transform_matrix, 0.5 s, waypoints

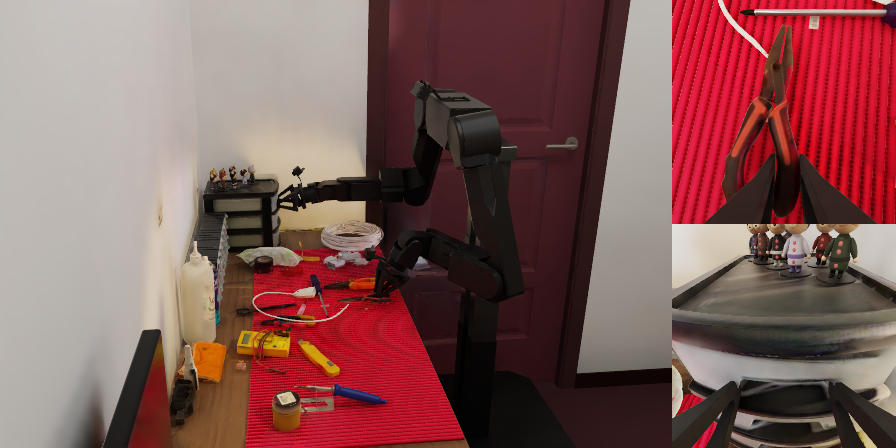R 493 -401 151, 98 0 -20, 0 -100 0, 68. L 226 129 42, 53 10 -84, 16 -99 -2, 18. Camera 514 1786 862, -9 -93 -34, -99 10 0
right matrix: 0.203 0.001 0.979 0.493 -0.004 -1.000 0.002 -0.401 0.979 -0.004 -0.203 0.151; gripper: 0.068
left matrix: 0.831 0.158 0.533 0.226 0.124 -0.987 0.100 0.129 0.542 -0.017 -0.840 0.042; gripper: 0.018

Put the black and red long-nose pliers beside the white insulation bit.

right matrix: 0.201 0.001 0.980 0.493 -0.004 -1.000 0.002 -0.401 0.980 -0.005 -0.201 0.151; gripper: 0.100
left matrix: 0.843 0.160 0.514 0.216 0.128 -0.987 0.096 0.130 0.523 -0.015 -0.852 0.024; gripper: 0.000
